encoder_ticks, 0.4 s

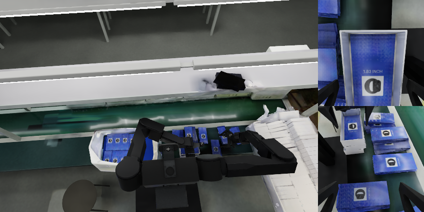R joints -24 92 61 -94 -20 50 -34, 224 -408 157, 14 76 -63, 98 -18 0, 85. L joints 62 10 -109 98 64 24 -69, 203 -190 82, -1 -21 -98, -100 2 0, 94. Camera -136 45 1374, 49 -2 -87, -8 -100 -2
1780,3096,2744,977,1820,2622,1659,85,2749,2160,807,3163,2776,2317,1263,94

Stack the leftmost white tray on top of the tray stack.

1780,3096,2744,977,1820,2622,1659,85,2763,2161,831,3189,2781,2329,1233,95
